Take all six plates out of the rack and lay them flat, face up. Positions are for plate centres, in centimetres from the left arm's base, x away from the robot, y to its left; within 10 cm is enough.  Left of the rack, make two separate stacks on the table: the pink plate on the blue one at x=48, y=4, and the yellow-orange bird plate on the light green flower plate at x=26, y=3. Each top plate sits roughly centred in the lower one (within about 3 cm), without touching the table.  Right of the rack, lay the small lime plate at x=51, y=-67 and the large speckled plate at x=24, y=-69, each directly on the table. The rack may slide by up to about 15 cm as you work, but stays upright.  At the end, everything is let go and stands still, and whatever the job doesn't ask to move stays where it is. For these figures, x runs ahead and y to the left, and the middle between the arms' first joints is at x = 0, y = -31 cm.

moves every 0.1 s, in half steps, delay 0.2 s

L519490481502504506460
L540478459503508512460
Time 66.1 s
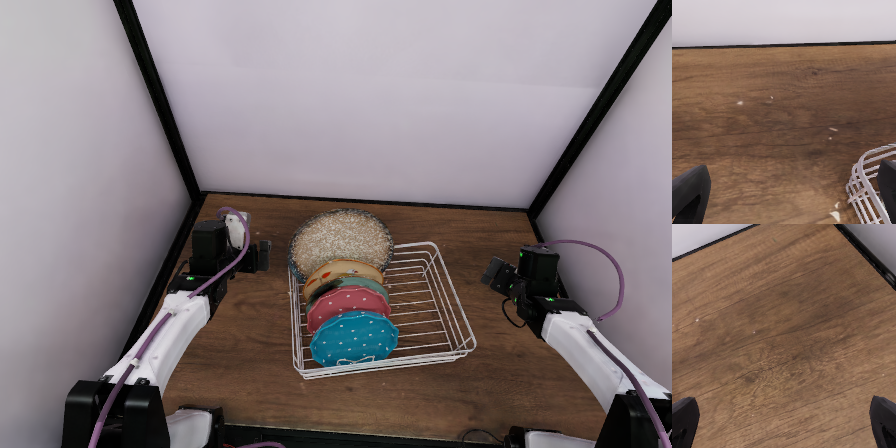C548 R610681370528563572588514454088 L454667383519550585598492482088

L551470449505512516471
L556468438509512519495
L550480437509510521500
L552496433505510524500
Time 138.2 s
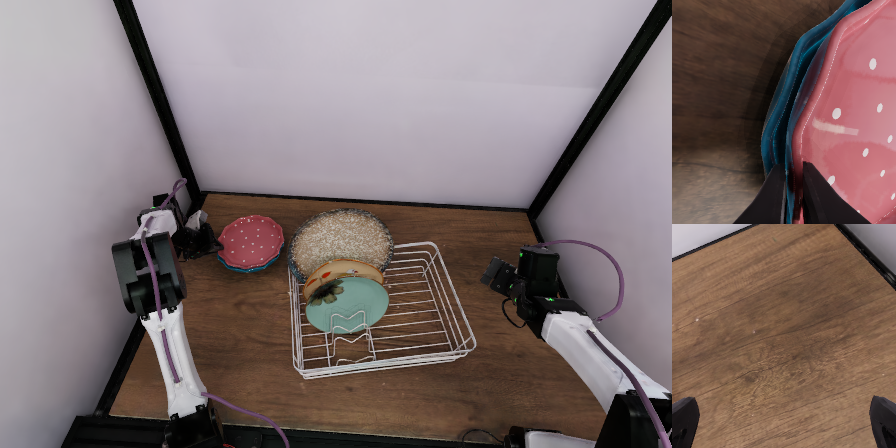C548 R610681370528563572588514454088 L420710411546581537582445519007

L495498488494500504493
L495498490494500504493
L496498492
L494496498
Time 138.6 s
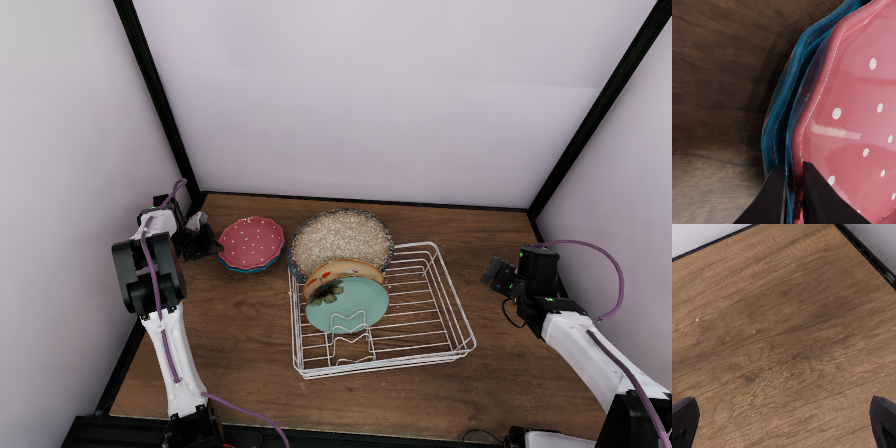C548 R610681370528563572588514454088 L421710409546581535581445521007

L492496502502502506493
L492496504504502506493
L492496506504502506493
L494496506504502506493
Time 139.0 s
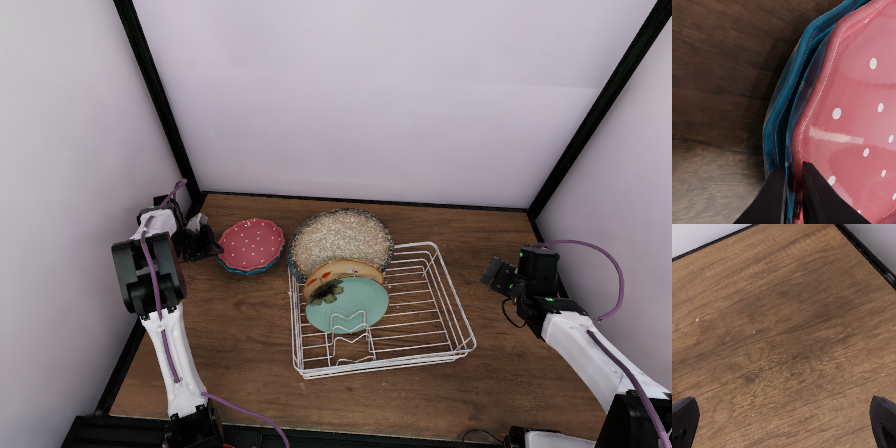C548 R610681370528563572588514454088 L421711408547582533581445523007

L494494506506502504493
L494496506504502504493
L494496506504502504493
L496496506504502504493
L496494506504502504514
L498494508504500504511
L498490508504500504510
L492494506
L492494506502494502500
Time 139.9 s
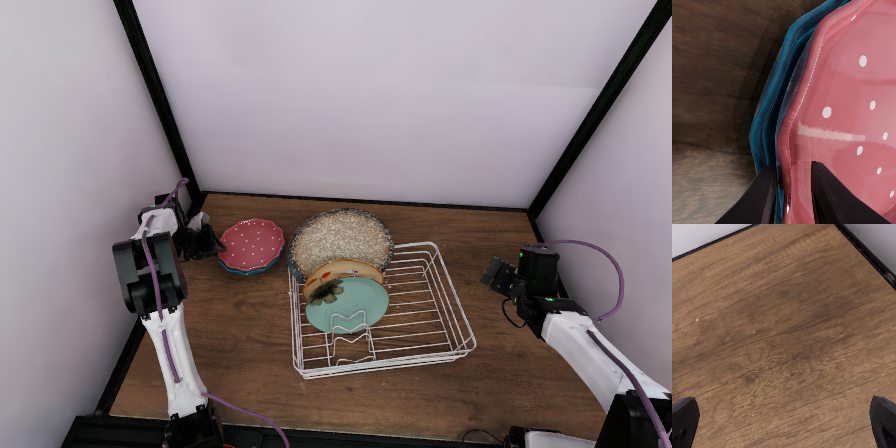C548 R610681370528563572588514454088 L422710408547582532582446519018

L492494506502494502500
L492494506500494500500
L492494506500492500500
L492494506500492500500
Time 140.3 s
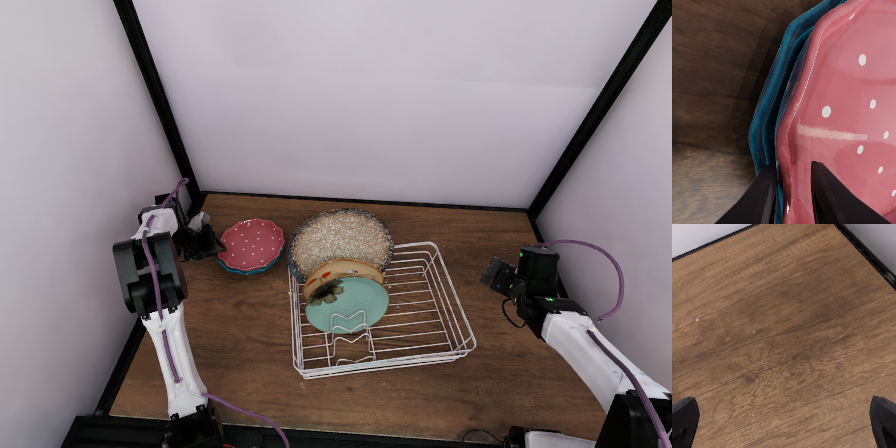C548 R610681370528563572588514454088 L422710408547582532582446518018

L492494506500492500500
L492494506502492500500
L492494506502494500500
L494494504
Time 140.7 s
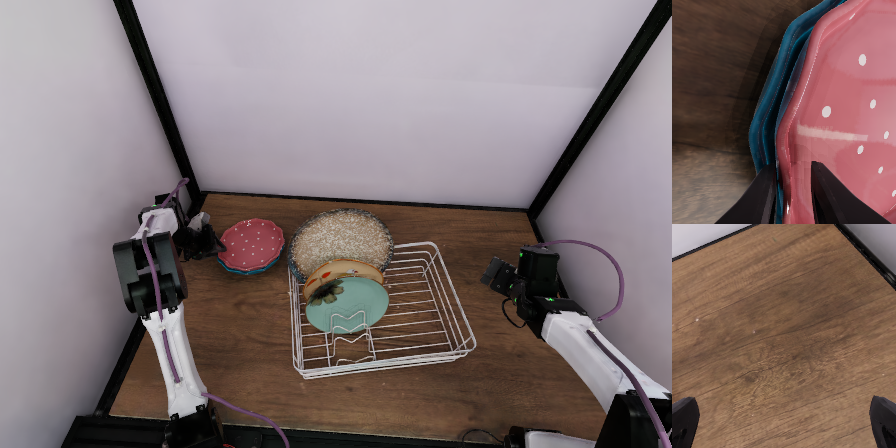C548 R610681370528563572588514454088 L422710408547582532582446519018

L494494502
L496494502
L496494502
L496494502
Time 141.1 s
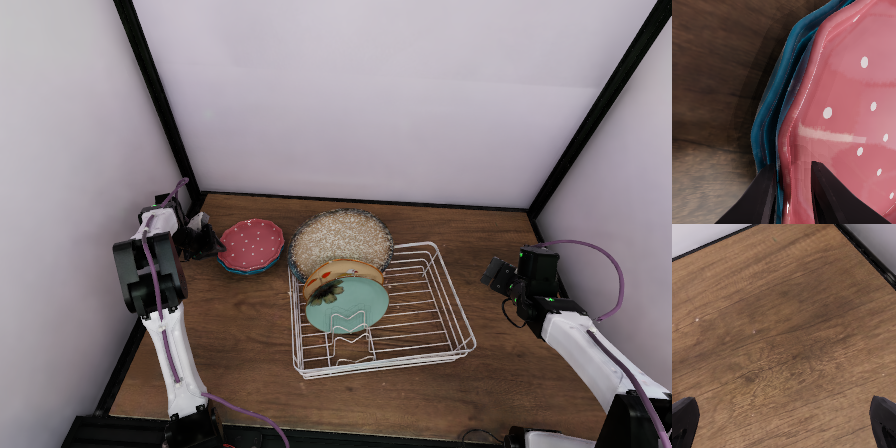C548 R610681370528563572588514454088 L422710408546583532581446521018

L496496504
L498496504
L498496504
L498496504
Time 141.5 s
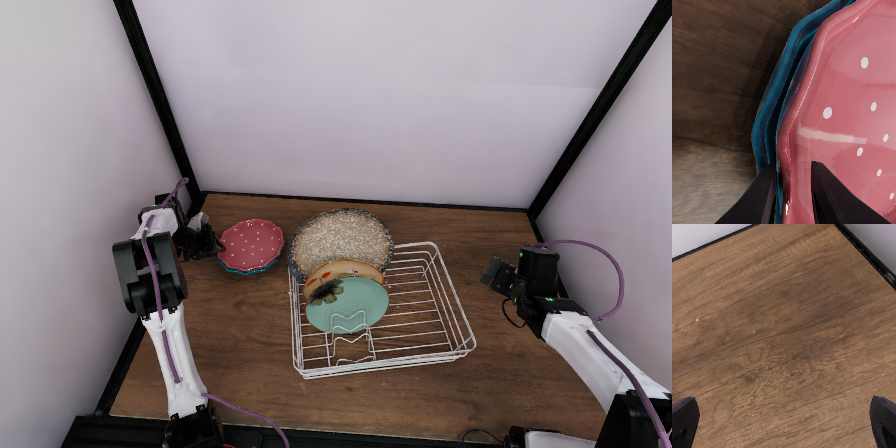C548 R610681370528563572588514454088 L422710408546583532582447522018

L498496504
L498496504
L498496504
L498496504
L496498504
L498498504
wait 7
L496488498
L490476495
L481460489
L475446484
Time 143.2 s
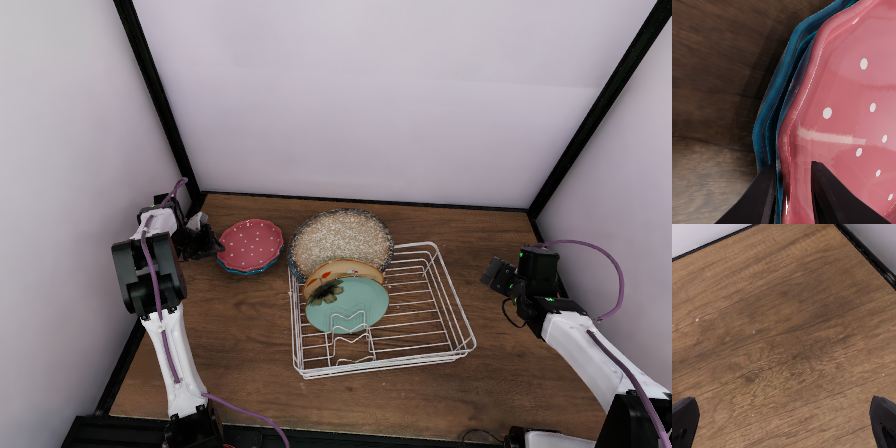C548 R610681370528563572588514454088 L421709408546583533582446522018

L479422483498500500509
L493406480496502498509
L542404467502516502519
L581410449506528504514
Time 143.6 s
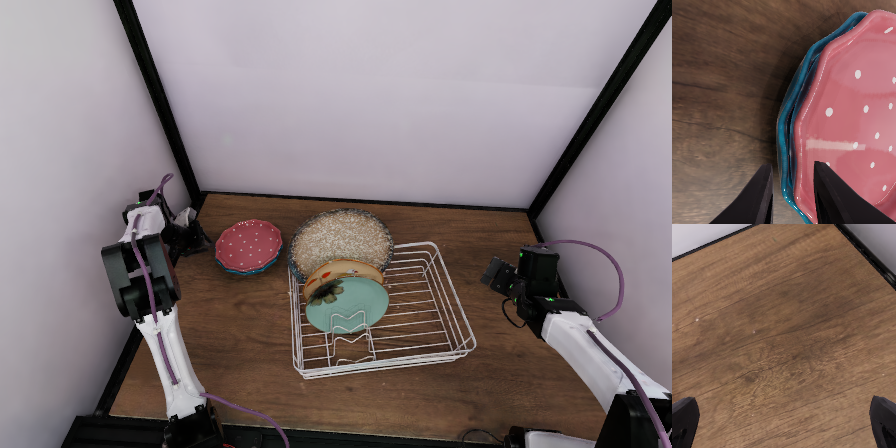C548 R610681370528563572588514454088 L413703408543582537582448522023

L606428435510536505509
L618444437514540507500
L601474452510534505500
L594486458512534507500
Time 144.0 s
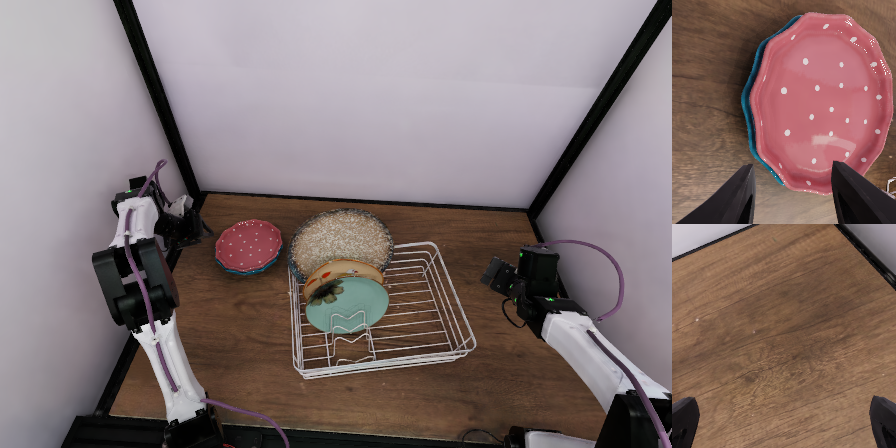C548 R610681370528563572588514454088 L418688403541582540587451510040

L590490462515534509500
L582494463512532507500
L588482462517534509500
L588476462521534509500
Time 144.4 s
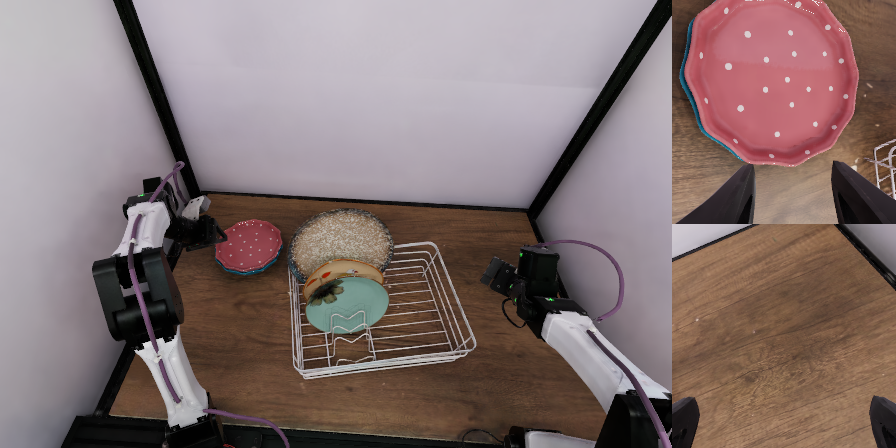C548 R610681370528563572588514454088 L429684396543581540590456494040

L582486461514530507500
L585486457516532507500
L587486457519534509500
L579494457514530507500
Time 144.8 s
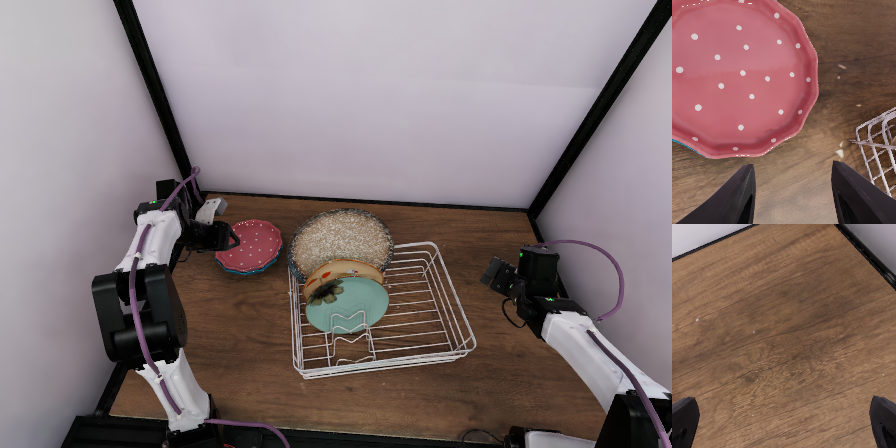C548 R610681370528563572588514454088 L439679391544579543590463477040

L583490455515532509500
L583488455517534509500
L575498457513530509500
L581496453515532509500
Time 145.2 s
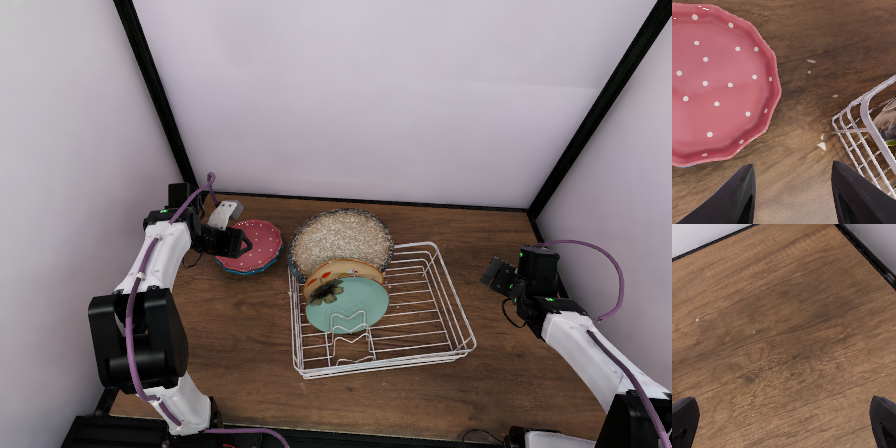C548 R610681370528563572588514454088 L449674385545577546588472461040

L583496451517532509500
L575502453512530507500
L577498451515530509500
L577498451517532511500
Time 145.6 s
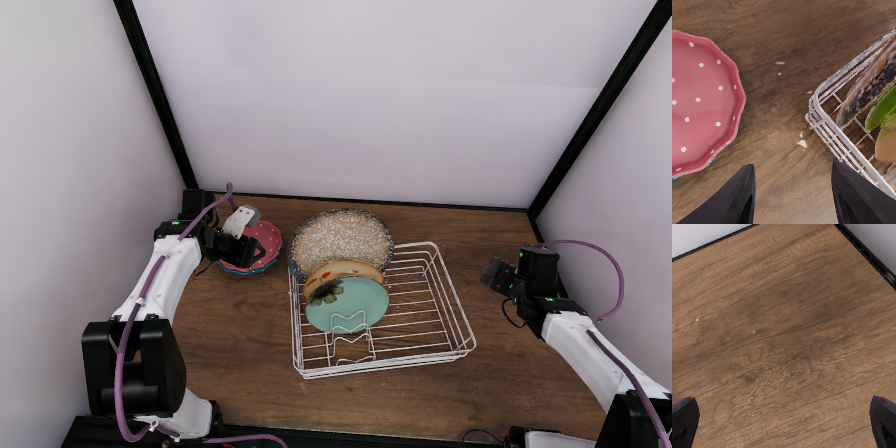C548 R610681370528563572588514454088 L459671378547574548582482446040

L571506454513528509500
L575504447515530509500
L573502447517530511500
L563510454513528509500
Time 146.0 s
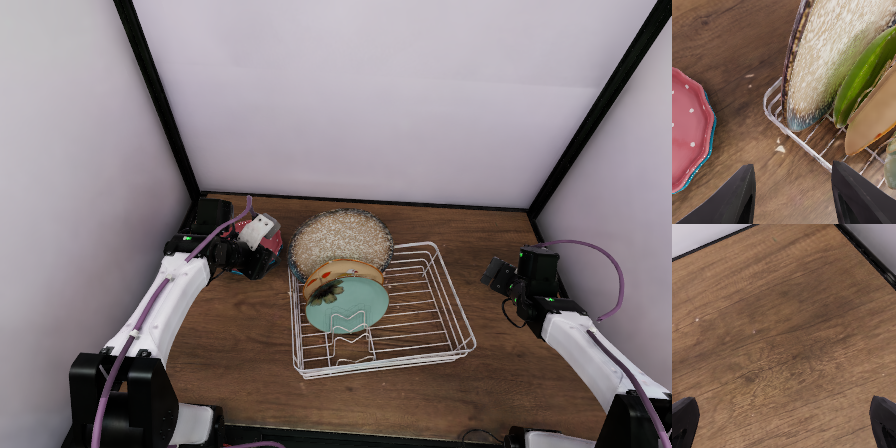C548 R610681370528563572588514454088 L468667371550571549575493434040

L567506450515530511500
L565506450517530511500
L559512452513526511500
L561510452513526509500
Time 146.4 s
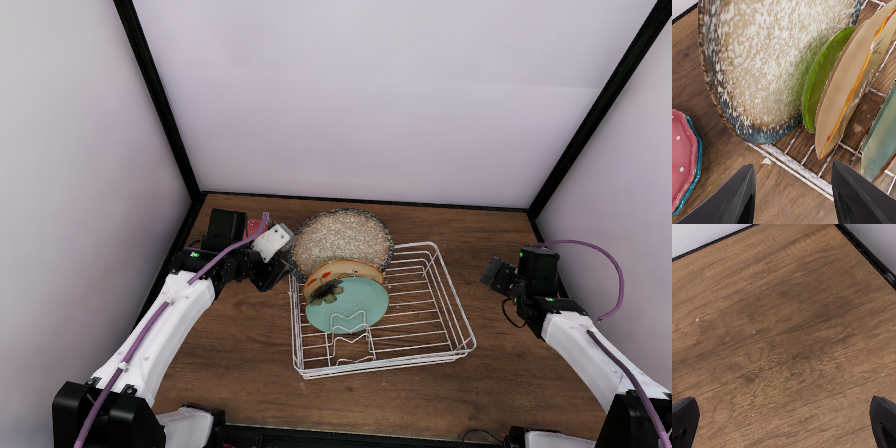C548 R610681370528563572588514454088 L477664364553568551566505425040

L552510463511522509500
L548518465509520509500
L544518467506520508500
L533520478502514506500
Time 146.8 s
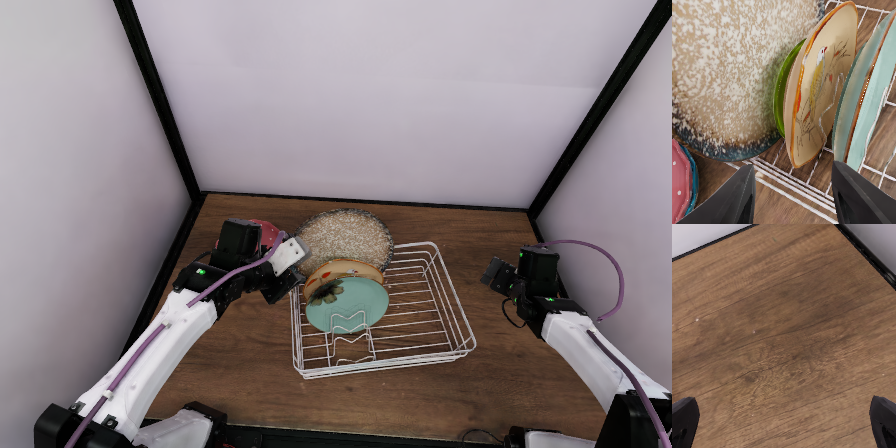C548 R610681370528563572588514454088 L484662358556565551556516419040

L531522484502512506500
L531526486500512506500
L535528484500514506500
L533526484500514506500
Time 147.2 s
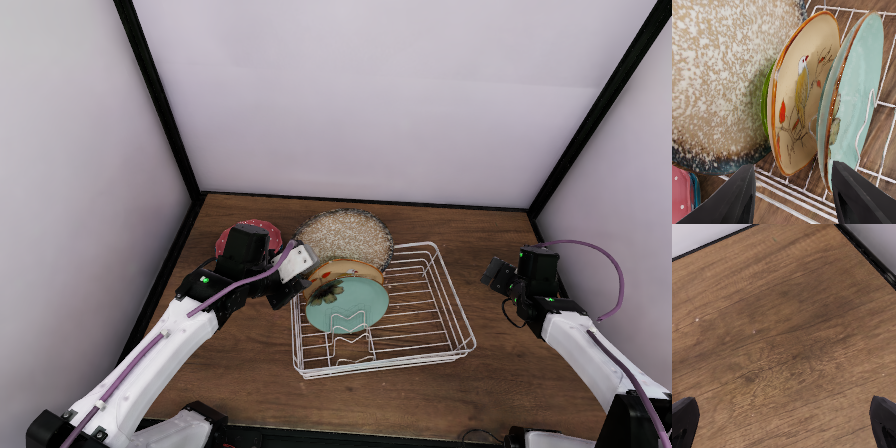C548 R610681370528563572588514454088 L488662355557564552551522417040

L533524486500512504500
L533526486500512504500
L529526486500510504500
L523524489498508504500
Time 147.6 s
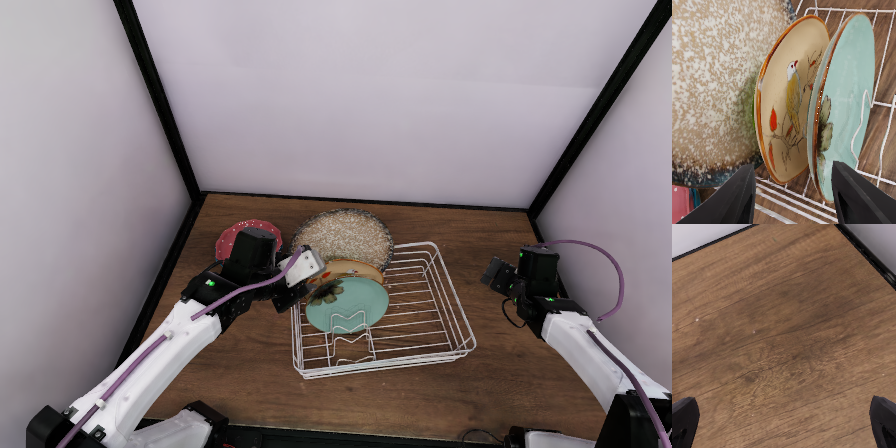C548 R610681370528563572588514454088 L490662354558563551546526415040

L517522491496508502500
L516520493494506502500
L515520491494506502500
L517522489494506500500
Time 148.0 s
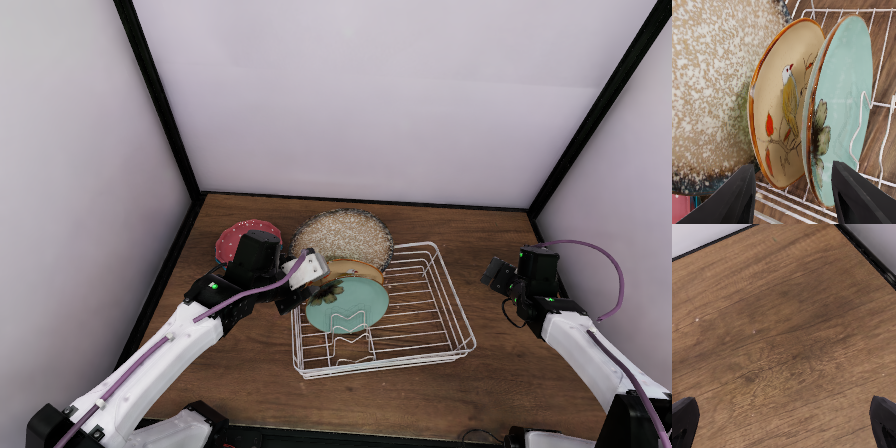C548 R610681370528563572588514454088 L492663353558563552545528415040

L515522491494506500500
L510520495494504500500
L506512500494502500500
L506506500
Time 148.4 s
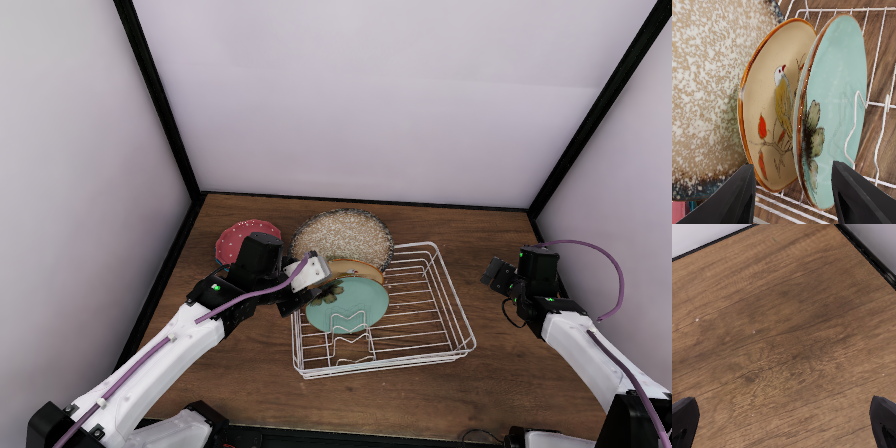C548 R610681370528563572588514454088 L493664352559563550543528414040

L504502498
L504496496
L504496496
L502496498
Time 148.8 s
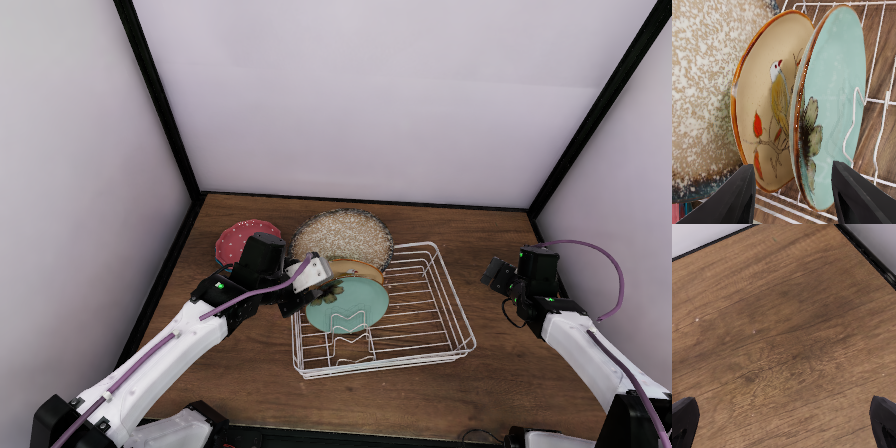C548 R610681370528563572588514454088 L493666353559565549542527413040

L502496498
hold
hold
hold
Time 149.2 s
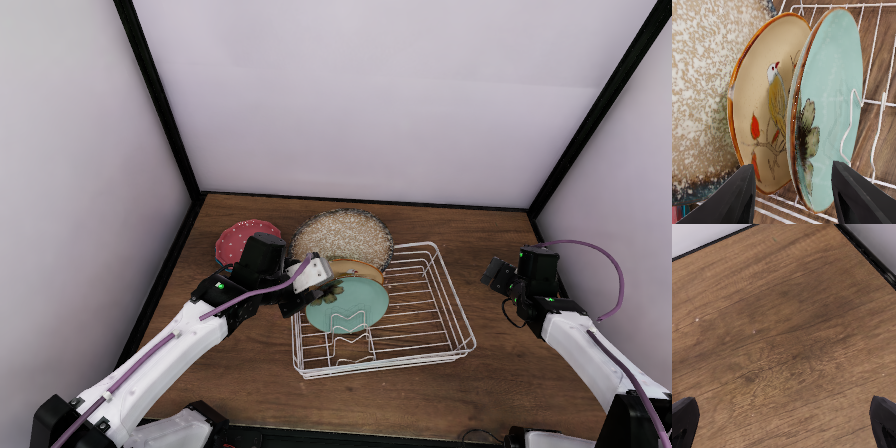C548 R610681370528563572588514454088 L494666352559565548542526413040

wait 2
L513504509
L523510519
L523510521
L522512527
L518506527506498500500
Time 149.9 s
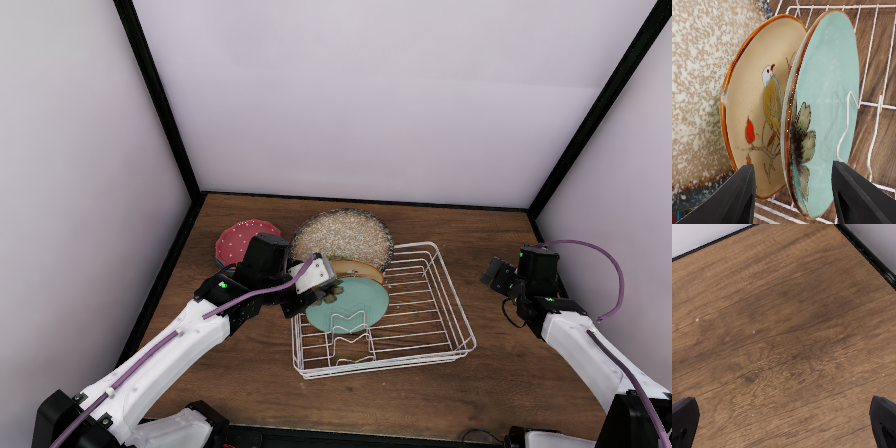C548 R610681370528563572588514454088 L496667352560565546541525412040

L518504527508498500500
L516508525506496500491
L512510525506496502491
L509512523506494502494
